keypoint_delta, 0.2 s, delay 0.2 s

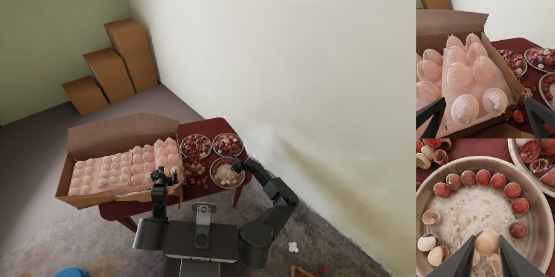R 200 1130 636, -46 83 32, 69 10 72, 31. L -232 920 493, 5 36 93, 100 -1 -5, 99. Camera 1204, 1 78 63, 100 -1 0

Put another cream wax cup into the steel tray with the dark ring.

R504529497506503498500503491
